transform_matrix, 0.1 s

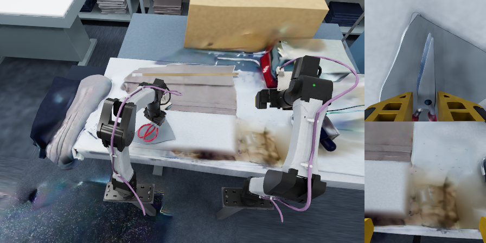R 282 -298 316, 47 -1 -88, 1 -100 2, 93. L 330 165 52, -1 0 -100, -52 -85 0, 19. Camera -164 12 926, 50 3 -87, 5 -100 0
right matrix: 0.882 0.012 0.472 0.282 0.021 -1.000 -0.013 -0.298 0.472 0.022 -0.882 0.316; gripper: 0.093
left matrix: 0.855 -0.519 -0.006 0.330 -0.519 -0.855 0.004 0.165 -0.007 -0.001 -1.000 0.052; gripper: 0.019

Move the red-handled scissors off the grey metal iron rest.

right matrix: 0.881 0.012 0.472 0.282 0.021 -1.000 -0.013 -0.298 0.472 0.022 -0.881 0.316
left matrix: 0.855 -0.519 -0.007 0.329 -0.519 -0.855 -0.002 0.164 -0.004 0.005 -1.000 0.057; gripper: 0.013
